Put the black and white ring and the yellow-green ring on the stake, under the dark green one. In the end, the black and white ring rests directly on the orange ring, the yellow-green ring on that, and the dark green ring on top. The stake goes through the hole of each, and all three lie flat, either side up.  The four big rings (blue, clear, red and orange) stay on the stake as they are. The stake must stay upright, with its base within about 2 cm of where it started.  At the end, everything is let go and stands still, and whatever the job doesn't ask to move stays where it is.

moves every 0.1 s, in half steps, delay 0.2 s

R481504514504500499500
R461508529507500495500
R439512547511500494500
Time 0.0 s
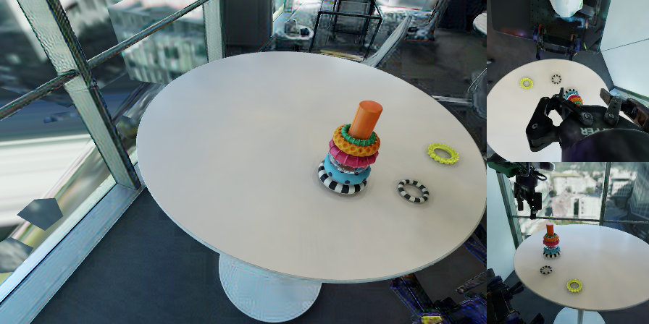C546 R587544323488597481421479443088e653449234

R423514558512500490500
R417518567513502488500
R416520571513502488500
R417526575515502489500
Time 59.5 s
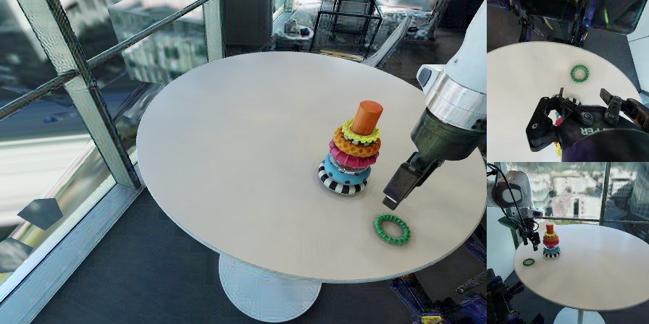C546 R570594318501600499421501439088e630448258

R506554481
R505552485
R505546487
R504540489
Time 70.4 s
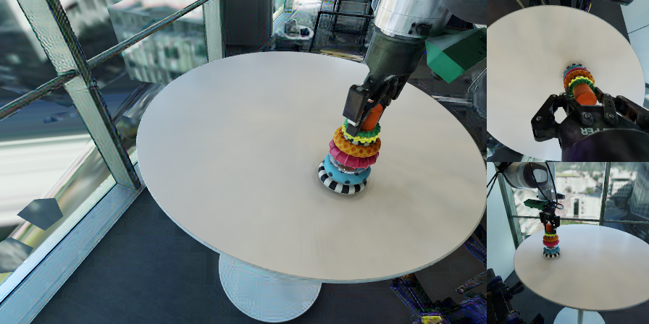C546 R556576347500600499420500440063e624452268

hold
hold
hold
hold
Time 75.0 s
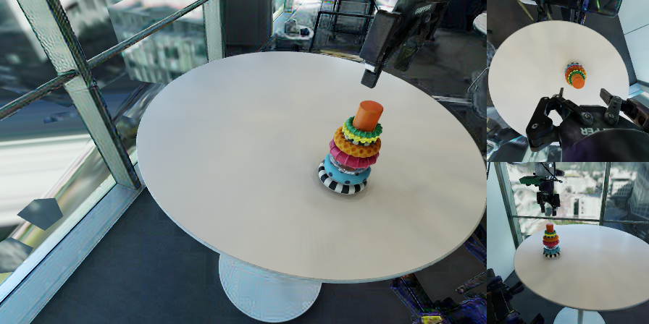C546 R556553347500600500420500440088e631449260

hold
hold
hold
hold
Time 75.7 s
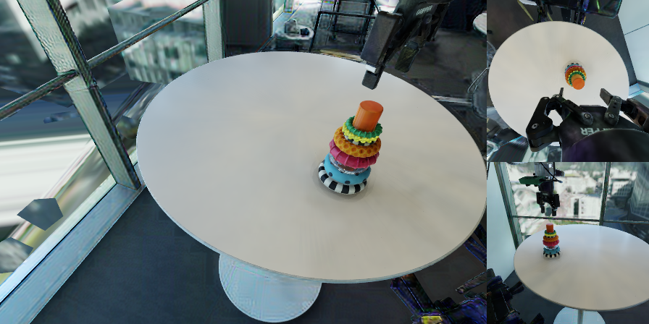C546 R557553346500600500420500440088e631449259

done
